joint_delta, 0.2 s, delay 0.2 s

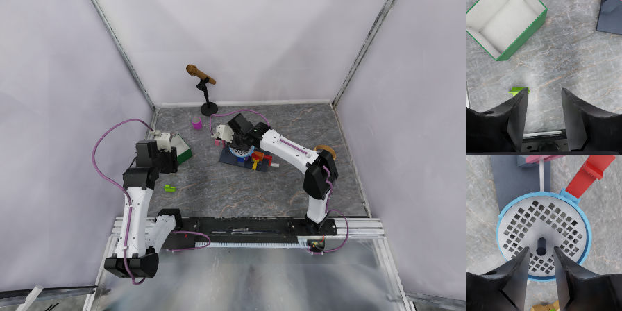R joints 46 107 96 -45 6 -34, 340 5 182, 45 33 -83, 89 -26 38, 31. L joints 1 46 58 -56 4 4, 216 296 236, 71 -6 -70, -9 -100 -1, 39. Camera -173 0 971, 50 5 -87, 1 -100 -5

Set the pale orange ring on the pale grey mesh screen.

R456404457451506574501 L500500500500500500501
